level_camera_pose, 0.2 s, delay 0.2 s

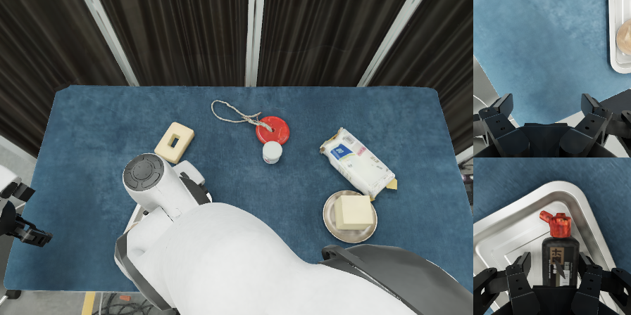R -158 826 172, 0 100 0, 68 0 -73, 57. L -455 709 117, 0 100 0, 88 0 -47, 85. Camera 859, -1 93 37, 100 1 0
R460707293500600500568500427057 L386677279500600500588500453085

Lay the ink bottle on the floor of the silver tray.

R460704293500600499568500427057
